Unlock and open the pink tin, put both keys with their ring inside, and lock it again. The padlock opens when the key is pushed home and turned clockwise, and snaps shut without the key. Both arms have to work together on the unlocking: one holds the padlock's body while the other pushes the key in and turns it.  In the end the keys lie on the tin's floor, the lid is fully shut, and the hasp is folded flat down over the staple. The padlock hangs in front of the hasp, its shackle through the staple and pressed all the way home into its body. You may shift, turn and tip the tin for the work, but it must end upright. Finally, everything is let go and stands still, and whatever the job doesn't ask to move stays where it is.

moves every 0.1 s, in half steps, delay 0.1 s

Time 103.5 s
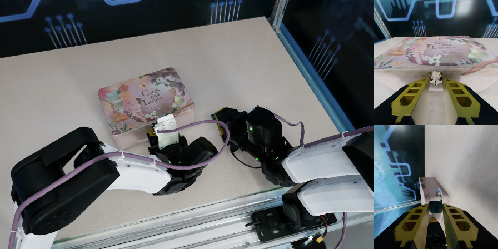C557 R518655360450537578523593471023 L476659355462525589592501539023

L500502500500498500495
L500502500500500500508
hold
hold
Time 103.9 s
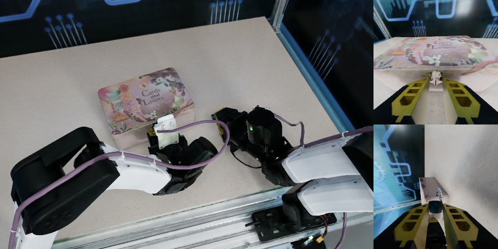C557 R518655360450537578523593471023 L476659355462525589592501539023

hold
L502502498485500494500
L503502495469500487500
L503502493454500481500
L500502490445502477500
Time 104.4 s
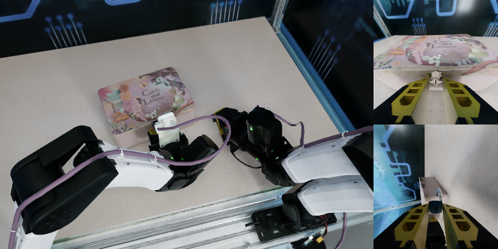C557 R518655360450537578523593471023 L477659355461530587592501540023

L499502482439502474500
L498502478436502472500
L498502476434502473500
L497500472434502471500
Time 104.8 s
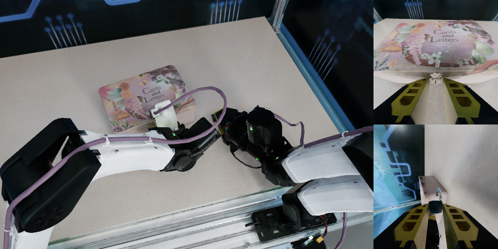C557 R518655360450537578523593471023 L478660356465553577592501540023

L499500468434502471500
L498498466434502471500
L498498466450502478500
L498500466465502486500
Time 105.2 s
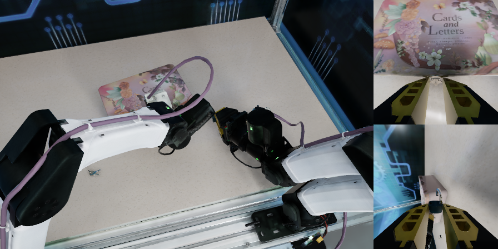C557 R518655360450537578523593471023 L478660357473575560591500540023

L499498468479504493500
L497498470481504495500
L497498470483502497500
L497498470483502497500
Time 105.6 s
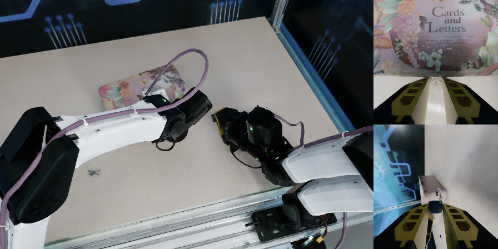C557 R518655360450537578523593471023 L478660356475579556591500541023

L497498472485502496500
L495498472486502498500
L496498478490502500500
L495498485494502501500
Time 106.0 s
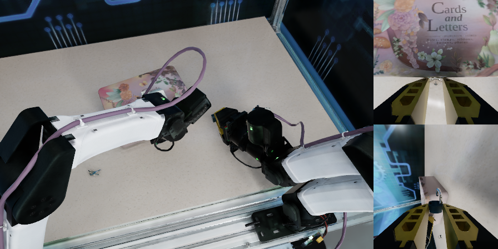C557 R518655360450537578523593471023 L478660354477582552592500540023

L497498492
L497498496
hold
L496498501
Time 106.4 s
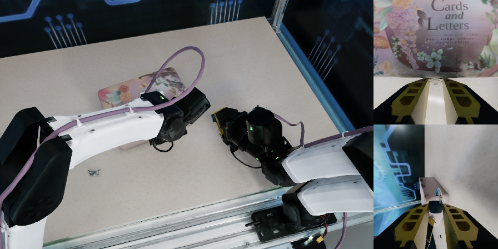C557 R518655360450537578523593471023 L478660352478584550592501540023

L496498503
L496498503
L496498503
L496498503
L496498503
L496498503
L496498503
L496498503
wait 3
L498500502502500502514
L498498502502500500508
L503496504
L508490511
